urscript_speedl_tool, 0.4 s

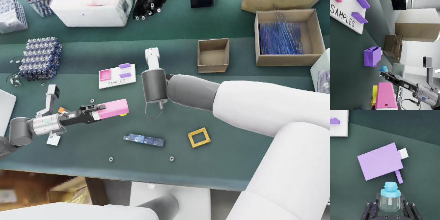R -135 665 294, -12 95 27, 99 9 12, 35. L -338 598 230, 90 31 30, 27 -95 18, 40. Camera 737, -17 92 34, 98 18 0

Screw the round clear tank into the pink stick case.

speedl(in_tool([0.118, 0.043, -0.039, 0.31, -0.21, 0.00]), a=5) # right
rq_move(176) # right
speedl(in_tool([-0.004, 0.002, 0.012, -0.01, 0.01, -0.02]), a=5) # left
rq_move(154) # left
